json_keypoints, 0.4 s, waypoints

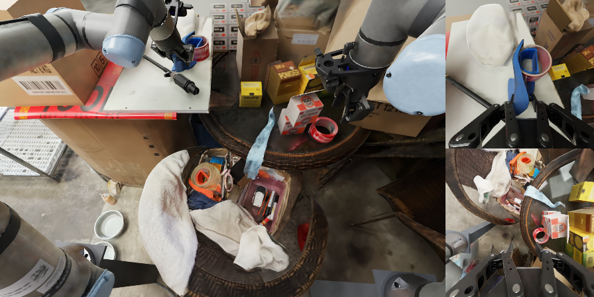R 422 -257 301, 2 -10 -99, 98 17 0, 55. L 647 213 270, 39 -7 -92, -18 -98 0, 42. Camera 35 6 739, 51 7 -86, 8 -100 -3
{"right": {"points": [419.3, -244.6, 420.3, 384.8, -263.6, 300.9, 458.8, -250.6, 301.0]}, "left": {"points": [600.4, 222.0, 380.5, 641.4, 182.5, 270.3, 652.6, 243.9, 270.1]}}

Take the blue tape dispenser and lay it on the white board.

{"right": {"points": [419.4, -244.5, 420.1, 382.8, -263.9, 300.8, 460.8, -250.2, 300.9]}, "left": {"points": [600.6, 221.8, 381.6, 644.7, 199.4, 271.4, 649.6, 226.9, 271.3]}}
